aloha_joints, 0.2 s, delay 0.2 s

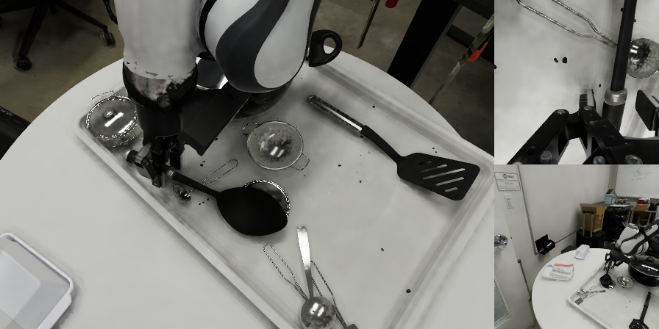R joints -20 77 12 -72 -3 162 55, 748 -114 24, 28 11 -95, 88 36 30, 46. Camera 809 165 536, -30 -34 -89, -74 67 -1
[-0.342, 1.344, 0.211, -1.250, -0.060, 2.832, 0.960, 0.52]

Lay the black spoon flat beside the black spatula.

[-0.348, 1.339, 0.217, -1.263, -0.049, 2.840, 0.956, 0.07]
